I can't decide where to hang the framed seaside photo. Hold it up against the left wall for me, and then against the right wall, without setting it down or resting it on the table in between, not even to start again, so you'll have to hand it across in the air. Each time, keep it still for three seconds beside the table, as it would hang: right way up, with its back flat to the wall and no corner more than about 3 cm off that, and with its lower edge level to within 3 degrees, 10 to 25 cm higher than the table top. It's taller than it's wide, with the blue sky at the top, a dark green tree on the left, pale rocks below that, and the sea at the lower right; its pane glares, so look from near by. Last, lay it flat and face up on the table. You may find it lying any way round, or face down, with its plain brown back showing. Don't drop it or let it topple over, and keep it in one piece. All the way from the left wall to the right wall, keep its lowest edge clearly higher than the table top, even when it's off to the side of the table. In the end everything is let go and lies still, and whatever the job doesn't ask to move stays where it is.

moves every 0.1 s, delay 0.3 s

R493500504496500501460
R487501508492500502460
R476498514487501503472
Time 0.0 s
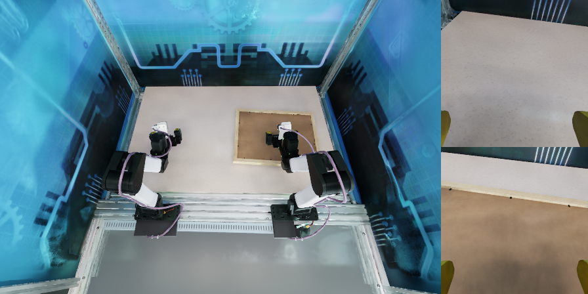C561 R571717392503540592599490501093 L428715395494536593599494509093

R469493519483502504492
R465495517478504505500
R467502512473506504500
R467510504469507503500
R468513499467507502500
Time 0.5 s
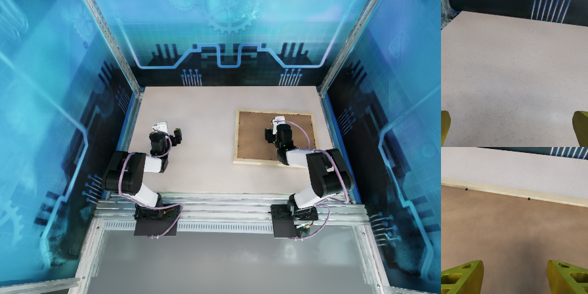C561 R562715397499550587600493505047 L428715395494536593599494509093

R468511495467507501500
R468509493467507501500
R467507490467507501500
R466506487467506501500
R466505483467506501500
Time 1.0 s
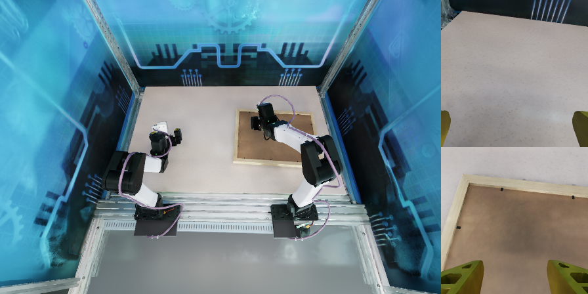C561 R543711406496575566600502504047 L428715395494536593599494509093

R468506479469505501500
R478508477473504501500
R483508475476504500500
R486507476478503500500
R485505480481503500500
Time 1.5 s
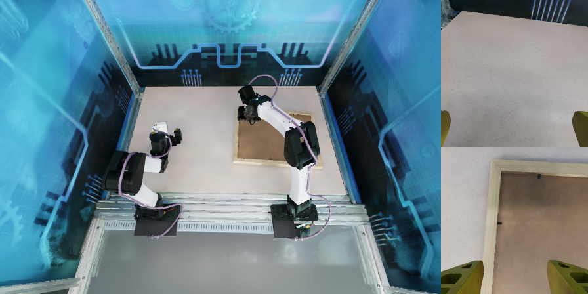C561 R528709408495591542600506498047 L428715395494536593599494509093

R486504481483502500500
R491505481485502500500
R493505482487502499500
R493505483488502499500
R491504485489501500500
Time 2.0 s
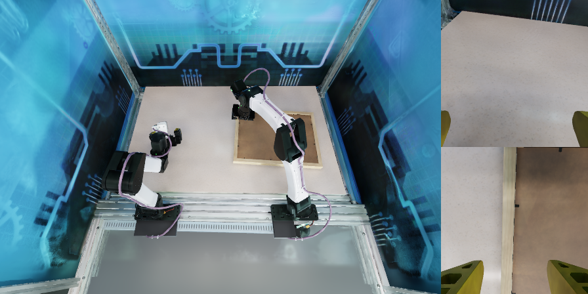C561 R523709407494596528600507495047 L428715395494536593599494509093

R490504485489501500500
R491504485489501500500
R494504486490501499500
R497505486491501499500
R499506486492501498500
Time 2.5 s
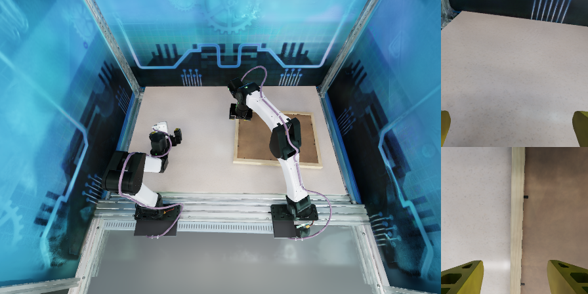C561 R519709406493597521599509493047 L428715395494536593599494509093

R499505487494501498500
R499504489495501499500
R498504490495500499500
R499504491495500499500
R500503494497500499500
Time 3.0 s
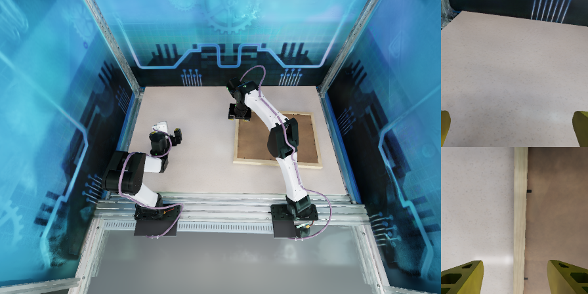C561 R519709405493598518599509492047 L428715395494536593599494509093

R500502497
hold
hold
hold
hold
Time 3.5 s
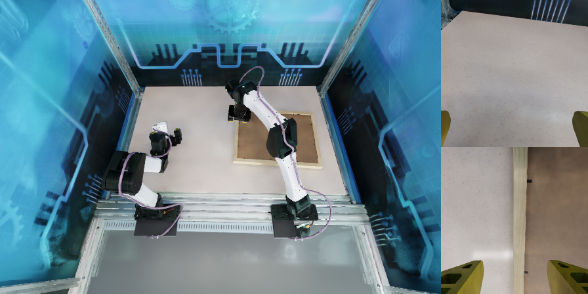C561 R518710402494599514599507492047 L428715395494536593599494509093

R500515500496500498500
R500530499493500497500
R500533499492500496500
R500537498492500496500
R500532499494500497500
R499527500496500499500
R499525501497500499500
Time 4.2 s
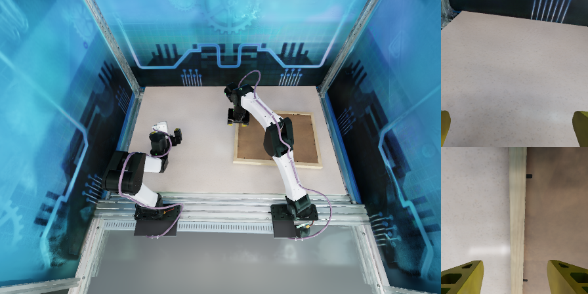C561 R519721402498600506600502491047 L428715395494536593599494509093

R499522502
R499522501
R499521501
R499519502
R499517503
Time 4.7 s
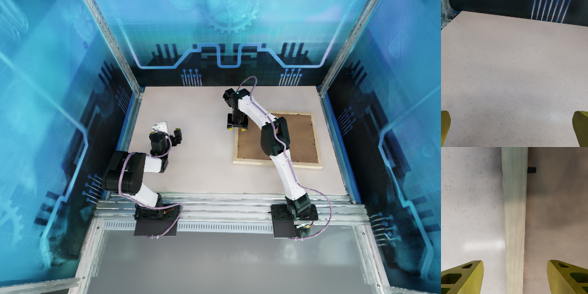C561 R519728401500600501600500491047 L428715395494536593599494509093

R499517503
R499517502500500500500
R499517502
R499515501
R500512501
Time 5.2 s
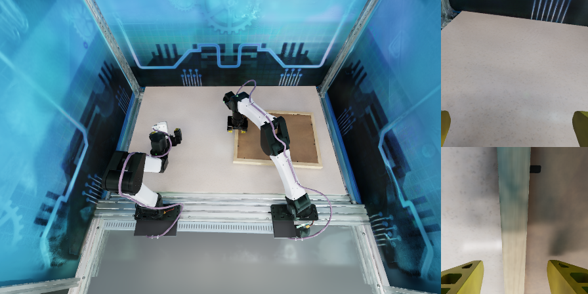C561 R519732401500600501600500491047 L428715395494536593599494509093

R500510501
R500510501
R500510501
R500510501
R500510500
R501509499
R501509499
R501509499
R501509499
R501509499
R501509499
R501509499
R501509499499500500460
R501509499499500500460
R498509499498500501474
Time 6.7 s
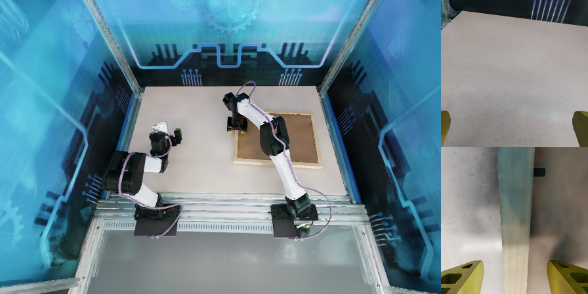C561 R518734401500600501600500491047 L428715395494536593599494509093

R499508499498500500484
R500508499498500500484
R500508499499500500484
R500508499
R500508499
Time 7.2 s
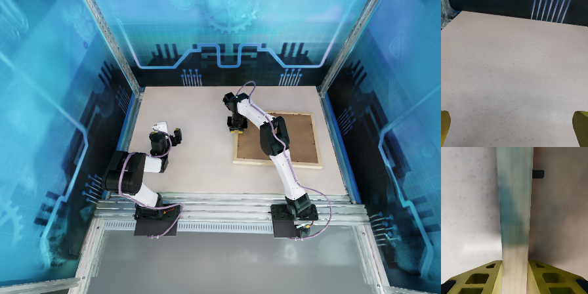C561 R518734402500600502600500491017 L428715395494536593599494509093

R501509498
R501509498
R501509498
R501508498
R501509498
R501509498
R501509498
R501509498
R501508498
R501509498
R501509498
R500500497498500501490 L503501499499501498461
R499491495498500503490 L506501499499503496461
R497477493499501506490 L510502498498505494480
R495462492499501509490 L514502497497506491500
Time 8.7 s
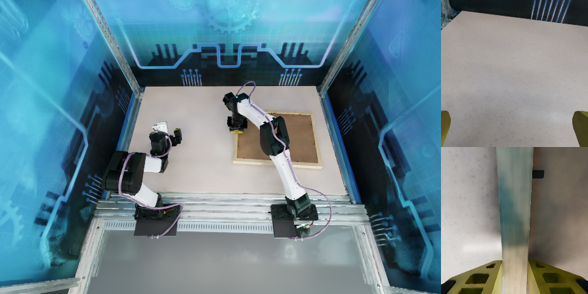C561 R518734402500600502600500491017 L428715395494536593599494509084

R495460491499501509490 L513501497498505492500
R494446488500502513490 L515498497498506490500
R492431485500502516490 L517496497498507489500
R490421483500502519490 L518495496498507488500
R491430485500502516490 L514493498499505490500
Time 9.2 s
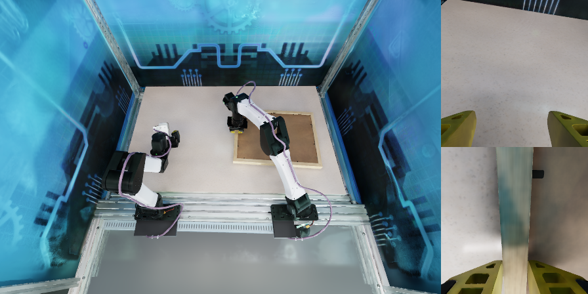C561 R518734401500600502600501491017 L431718394501540592599489504055

R494431484501503516490 L515493498499506490500
R496429484501503516490 L517493498499507489500
R496423483501504518490 L519492497499508488500
R496417481502504519490 L521491497498508487500
R498430483501504516490 L516490499499506490500
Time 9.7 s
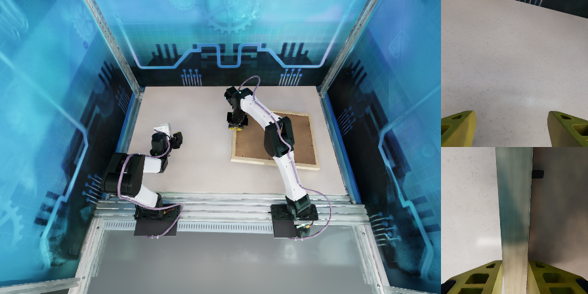C561 R515721399488599502599512491017 L436719392511544589598478498055

R497428482502504516490 L517490499499506489500
R498429483502504516490 L517489499499507489500
R498422481503504518490 L521487499499508487500
R499429482503504516490 L517486500500506490500
R499424480503504518490 L518485500500507489500
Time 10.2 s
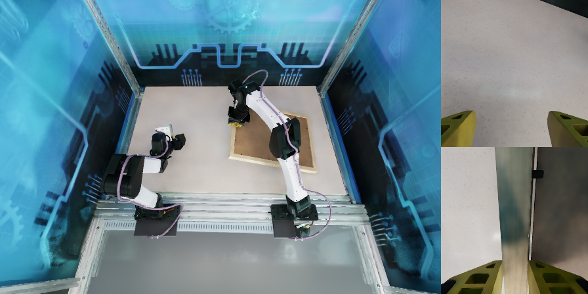C561 R513708396476597503596524489017 L441720390523547585594467492055

R499426480503504517490 L518484501500507489500
R500421479504504519490 L522483500499509487500
R501430481504504517490 L517483502500507490500
R500425479504504518490 L519484500499507489500
R500426479504503518490 L519484499499507489500
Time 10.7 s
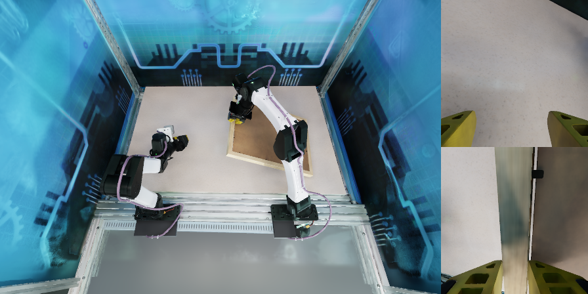C561 R512696393465593504593536488017 L447721388535548581589456488055

R500421477505503520490 L522483498498509487500
R502430479504503517490 L518483500500507490500
R501425476505503519490 L520483499499508489500
R501425476505502519490 L521484498499508489500
R502419474506502522490 L524483497497510487500
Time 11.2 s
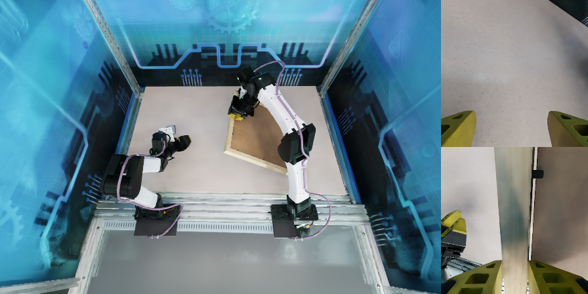C561 R511684390453588507587547486017 L452720386546547575582446484055

R502427477506502519490 L520484498498508489500
R502423475506502521490 L522485497497509488500
R502427476506501520490 L521487496497509489500
R503421475507501523490 L525486494496511487500
R503429477507500520490 L520488496497509490500
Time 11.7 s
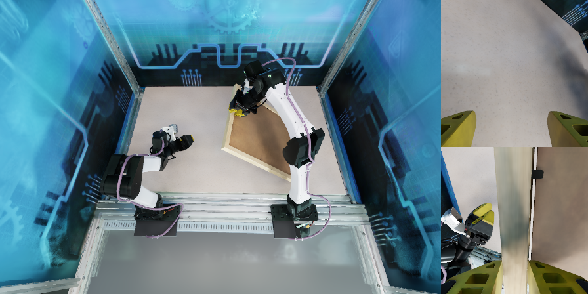C561 R510672387442581509580558485017 L457718384557544570574436480055

R502422475508500524490 L523489495495510488500
R500432478507500520490 L517490497497508491500
R500438480508499518490 L515490499498507492500
R500433481509499522490 L518487497497509490500
R501425482510498526490 L524485494495512486500
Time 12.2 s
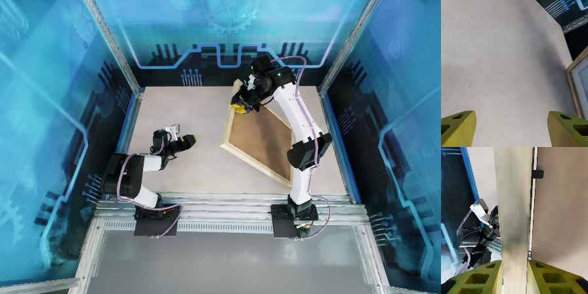C561 R510661384433573511571568483017 L463716382567541562564427478055

R501428481510498525490 L522485496496510488500
R500426481510496528490 L524483494496512487500
R499427482511495529490 L526480493495513485500
R500426485511494531490 L528477491494515483500
R500425486511492533490 L529476489493516482500
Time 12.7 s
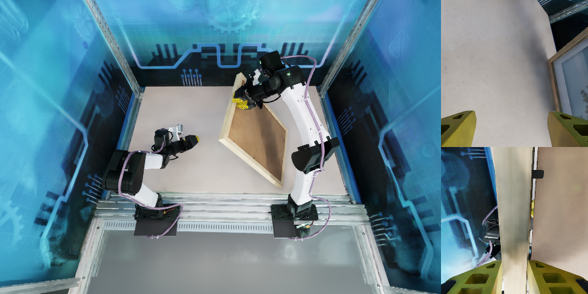C561 R511652383424563515561577483017 L468715379576538552554418480055

R498422483511490533490 L529475488493517482500
R496429480511489528490 L522478492496514487500
R497425477512489528490 L521477492496514487500
R498433474511490522490 L515480495498510490500
R502424471511491522490 L517481493497512490500
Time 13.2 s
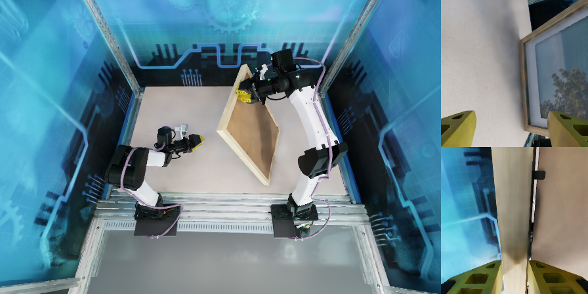C561 R513643386413545519543589485018 L476712375589528537536408484055

R503430471511492518490 L513485495498509492500
R506420470512492519490 L515482493497511491500
R507426470513493516490 L512485495499509493500
R507430470514494514490 L510487497500507495500
R507431471516494513490 L509487498500506495500
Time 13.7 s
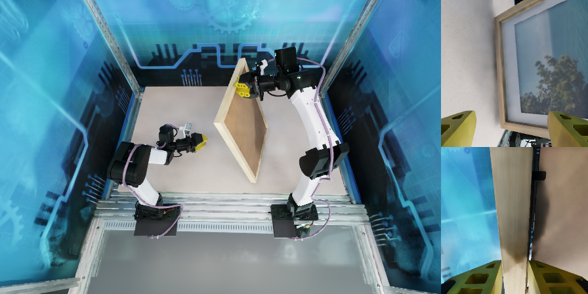C561 R511636387406531516529595486018 L480708373594521526524404488055

R508434473518495512490 L508489499501505496500
R509421470519495514490 L511487497499508494500
R509426472519496513490 L509488497500507495500
R509429472519496512490 L508489498500506496500
R509424470519495513490 L510486496499508495500
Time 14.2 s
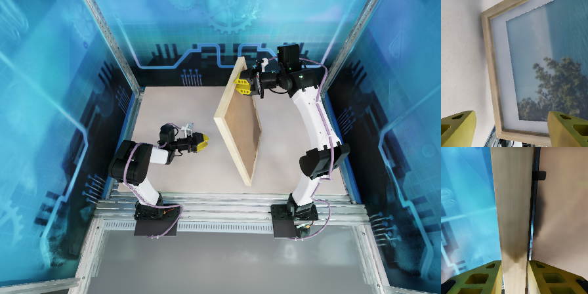C561 R510630386404526514523596482018 L482706371597517520519402490055

R510429470519496512490 L509488497500507496500
R509432470519495511490 L508489498501506496500
R509433471519496511490 L508490496499507496500
R510427469518496512490 L509488495498508495500
R510431470518496511490 L509489496499507496500
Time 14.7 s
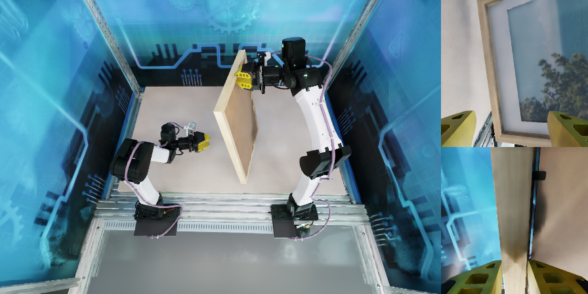C561 R511622385403520515517597483018 L484704370598513514515401492055

R510432470518496511490 L509488496499508496500
R510436472518496511490 L508489497499508496500
R510439474517497510490 L508489497499507496500
R510441474517497510490 L507490497499507496500
R510442474518497509490 L507490496500506497500
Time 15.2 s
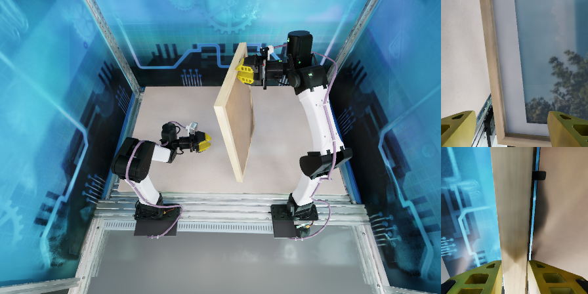C561 R511612382402514515511598485018 L486702369599510508510401496055

R511444473518497509490 L507491497500506497500
R511445472518497508490 L506491497500505497500
R511446472518498508490 L506492498500505497500
R511446472518498508490 L506492498500505498500
R511450472518498507490 L506493498501505498500
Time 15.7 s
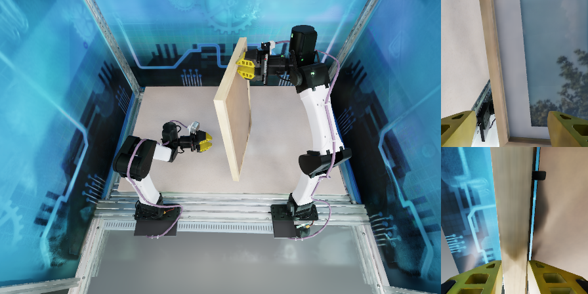C561 R511607382402510514508599485018 L487700367600507503507400498055

R510453473518498507490 L505493499501504498500
R510455474518498506490 L504494500501504499500
R510457474518498506490 L504495500501503499500
R510457474518498506490 L504496500502503499500
R510459474517498506490 L503497499
